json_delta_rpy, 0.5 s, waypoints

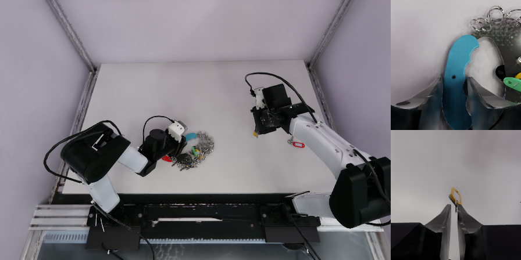R 299 -220 129, 49 16 -86, 31 -95 0, 3. L 304 81 20, 68 -59 -44, -67 -74 -5, 28. Camera -115 -1 853, 49 3 -87, 0 -100 -3

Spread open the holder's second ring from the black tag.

{"right": {"position": {"x": 3.7, "y": 23.0, "z": 1.2}, "rotation": {"roll": -3.0, "pitch": 7.7, "yaw": 2.5}, "grip": 0.00}, "left": {"position": {"x": -1.3, "y": -73.0, "z": 3.2}, "rotation": {"roll": -3.0, "pitch": -0.3, "yaw": 14.4}, "grip": 0.15}}
